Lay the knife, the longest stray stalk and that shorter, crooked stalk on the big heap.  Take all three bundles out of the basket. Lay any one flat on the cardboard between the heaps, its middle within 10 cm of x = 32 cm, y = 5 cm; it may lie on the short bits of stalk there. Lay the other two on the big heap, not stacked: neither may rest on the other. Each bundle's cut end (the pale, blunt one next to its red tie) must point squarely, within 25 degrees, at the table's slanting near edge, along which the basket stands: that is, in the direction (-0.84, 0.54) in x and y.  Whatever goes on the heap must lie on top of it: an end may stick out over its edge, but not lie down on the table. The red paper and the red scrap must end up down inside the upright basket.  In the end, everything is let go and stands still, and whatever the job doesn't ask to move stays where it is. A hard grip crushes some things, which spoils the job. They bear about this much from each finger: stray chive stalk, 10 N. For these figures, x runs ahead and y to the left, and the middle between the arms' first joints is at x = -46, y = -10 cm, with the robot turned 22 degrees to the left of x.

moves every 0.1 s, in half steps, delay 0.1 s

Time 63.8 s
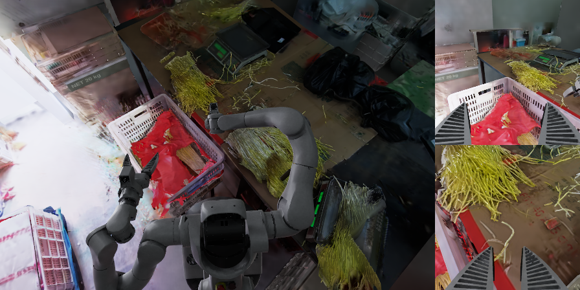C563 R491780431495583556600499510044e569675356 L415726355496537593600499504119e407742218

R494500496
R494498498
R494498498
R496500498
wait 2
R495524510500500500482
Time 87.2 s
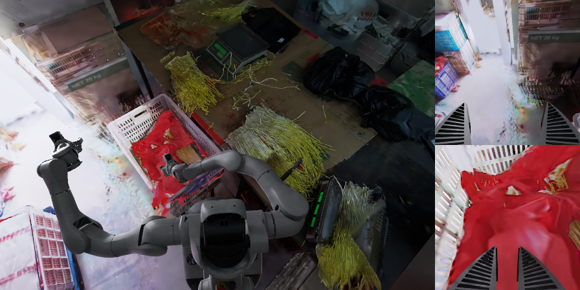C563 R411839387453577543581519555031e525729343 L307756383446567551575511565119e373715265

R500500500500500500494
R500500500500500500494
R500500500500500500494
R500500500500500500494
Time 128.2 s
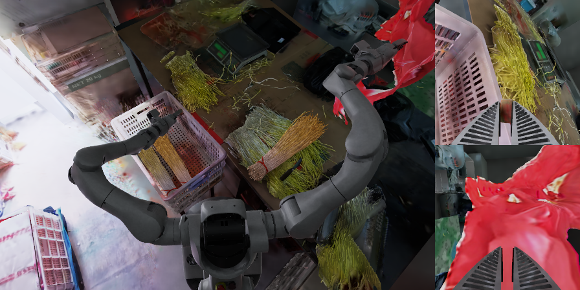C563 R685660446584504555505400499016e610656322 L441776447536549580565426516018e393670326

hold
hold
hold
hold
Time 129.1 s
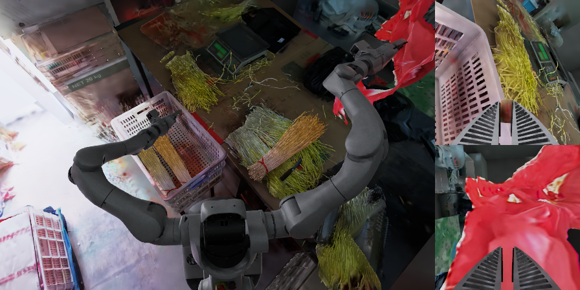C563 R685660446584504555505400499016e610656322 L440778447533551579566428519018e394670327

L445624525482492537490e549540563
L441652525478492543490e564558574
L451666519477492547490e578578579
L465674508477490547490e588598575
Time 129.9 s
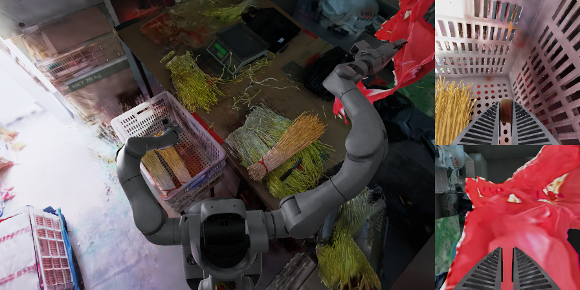C563 R685660446584504555505400499016e610656322 L424833451485577562586479547017e422699349

L559638417481486519490e590614499
L557614415483488515490e579596490
L548588423485490511490e561574485
L535552450492494506490e537544488
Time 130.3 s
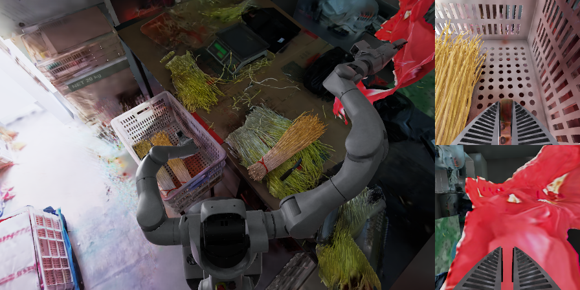C563 R685660446584504555505400499016e610656322 L433858436469581549582497557017e437718350

L517524479e516520495
L508506498
L504500504
L504500502
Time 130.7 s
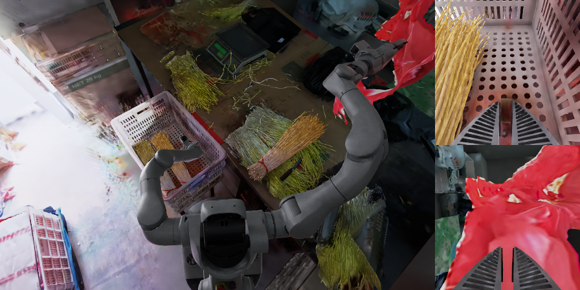C563 R685660446584504555505400499016e610656322 L436862432466582546581500559017e441723349

L504500502
L504500500
L504500500
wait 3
L502500500500502500540
L502500500500502500540
L500500502500500500540
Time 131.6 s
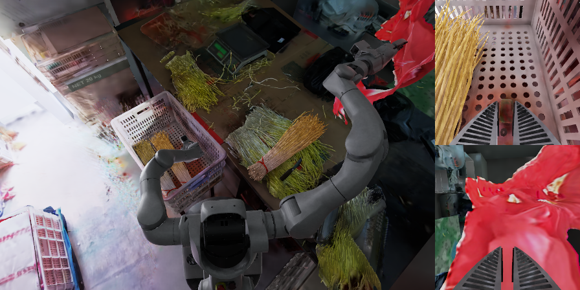C563 R685660446584504555505400499016e610656322 L436862432467582546581500559036e441723349

L498498502500500500540
L498498502500500500540
L500500500500500500528
L498500500500500500512
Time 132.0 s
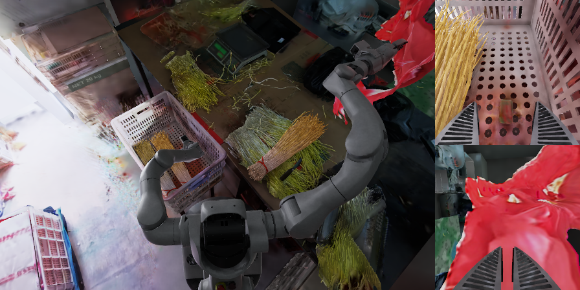C563 R685660446584504555505400499016e610656322 L436862432467582547581500559094e441723349

hold
hold
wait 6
L498494506500502502500e498496502
L487472521502510504500e488480505
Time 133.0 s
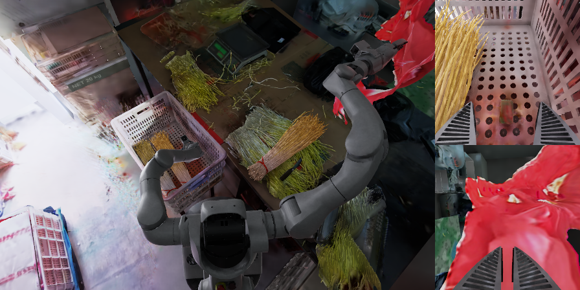C563 R685660446584504555505400499016e610656322 L436862432467582547581500558101e441722349

L470444536506518508500e471456512
L455416550507524512500e457434514
L447396553507528516500e447418511
L439382545507532516500e440402507
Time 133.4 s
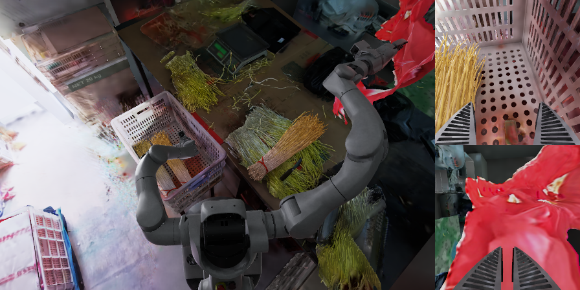C563 R685660446584504555505400499016e610656322 L430851439468578554589504546101e435713351

L439380525505532516500e434390498
L444378507503530514500e431386486
L455386487501528510500e429386476
L466396468500526506500e432392464
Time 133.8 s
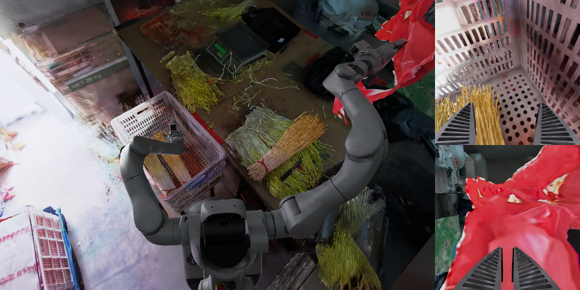C563 R685660446584504555505400499016e610656322 L419830441473574562596514524101e422694350

L482408457500522502500e436402458
L499422452500520498500e444416455
L509438454498516496500e454434457
L514452465498512496500e466452464
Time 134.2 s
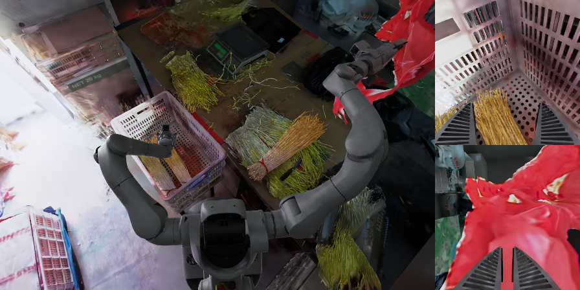C563 R685660446584504555505400499016e610656322 L416814431482574565598516508101e411677343

L511470479500506498500e479472477
L505486490e492490492
L498496498
L496498502
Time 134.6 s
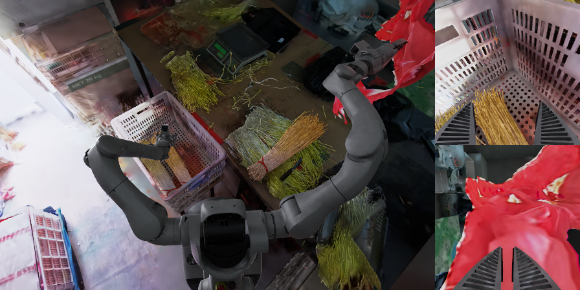C563 R685660446584504555505400499016e610656322 L419809427487575565599515504101e407671339

L496500500
L496500500
L496500500
L496500500
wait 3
L502510500500494496500e502510506
L508540492499478488500e509536519
L513582477497458480500e518568533
L509618448493444478500e526594540
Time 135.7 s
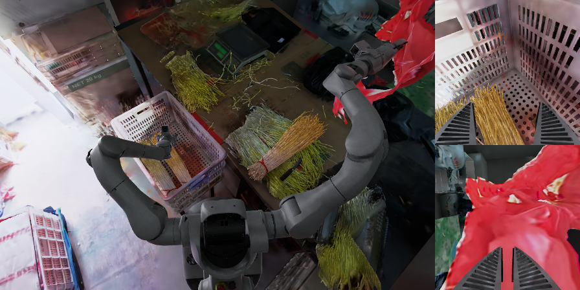C563 R685660446584504555505400499016e610656322 L419813427483575564598509515101e408675340

L499636416487440479500e528604534
L494628401485444485500e525594523
L494588424488462493500e517568513
L498544460494484498500e508534504
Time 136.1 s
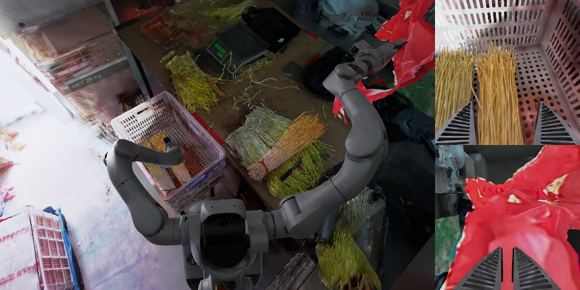C563 R685660446584504555505400499016e610656322 L419835413471582550586500551101e412691346

L501516486
hold
hold
hold
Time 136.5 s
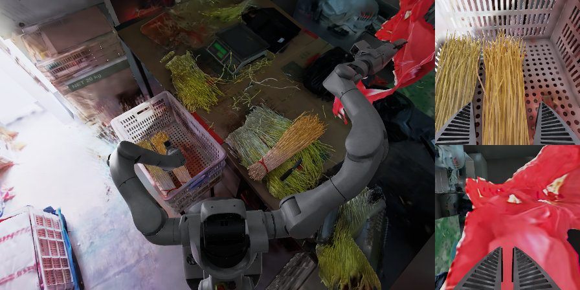C563 R685660446584504555505400499016e610656322 L418839410469583547584500555101e413696347

hold
L498526504e508522502
L492584506502496500500e526576507
L488634493502494502500e542620506
L491626477e538610498
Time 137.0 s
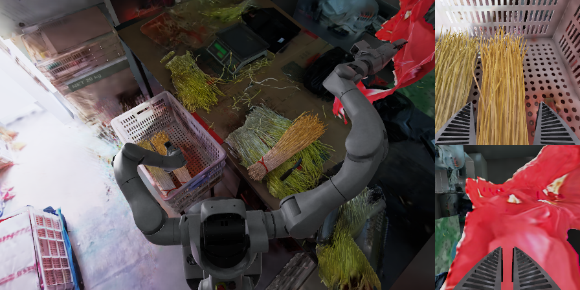C563 R685660446584504555505400499016e610656322 L417848412468582548583499556101e416702347

L499570476e520558497
L503522488
hold
hold
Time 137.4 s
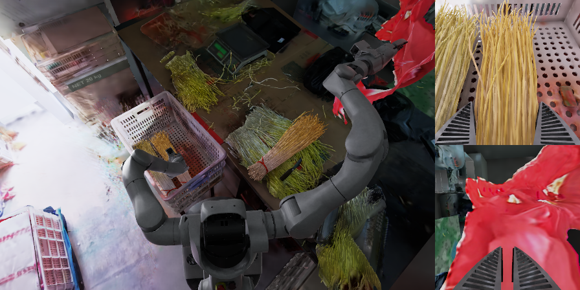C563 R685660446584504555505400499016e610656322 L417860409467582547582500557101e420714347

hold
L500500500500498500460
L500500500500498500460
L498498500500500500460
L498498500500500500460
